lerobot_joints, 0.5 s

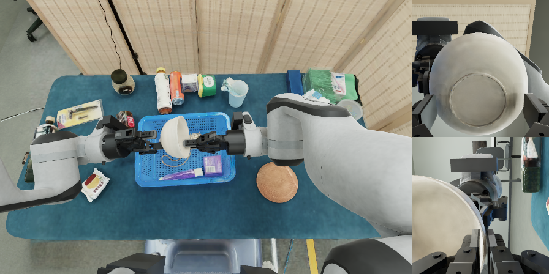R joints 5 21 2 -131 89 90 -107, 444 63 238, -14 99 0, 0 0 -100, 6. L joints 47 17 -25 -142 -78 80 21, 432 144 280, 14 -97 21, -3 20 98, 75. Camera 228 -14 834, 38 5 -92, 10 -99 -1
{"right_j1.pos": 4.9, "right_j2.pos": 20.7, "right_j3.pos": 2.4, "right_j4.pos": -131.1, "right_j5.pos": 88.8, "right_j6.pos": 90.2, "right_j7.pos": -106.8, "right_grip.pos": 7, "left_j1.pos": 47.1, "left_j2.pos": 17.5, "left_j3.pos": -24.7, "left_j4.pos": -141.6, "left_j5.pos": -78.1, "left_j6.pos": 79.6, "left_j7.pos": 21.3, "left_grip.pos": 88}

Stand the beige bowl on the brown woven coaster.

{"right_j1.pos": 4.8, "right_j2.pos": 20.5, "right_j3.pos": 2.4, "right_j4.pos": -131.3, "right_j5.pos": 88.7, "right_j6.pos": 90.2, "right_j7.pos": -106.8, "right_grip.pos": 0, "left_j1.pos": 48.6, "left_j2.pos": 18.8, "left_j3.pos": -22.7, "left_j4.pos": -140.2, "left_j5.pos": -74.8, "left_j6.pos": 78.3, "left_j7.pos": 21.4, "left_grip.pos": 88}
